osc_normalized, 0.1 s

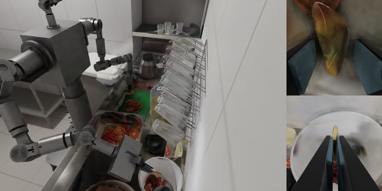R 649 -441 214, 85 7 -52, -3 -98 -18, 3. L 286 350 13, -5 -1 -100, 23 -97 0, 43. Camera 726 -793 888, -21 75 -63, 96 27 0

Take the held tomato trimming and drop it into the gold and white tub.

[0.000, 0.000, 0.000, 0.000, 0.000, 0.000, 1.00, 0.000, 0.000, 0.000, 0.000, 0.000, 0.000, 0.06]
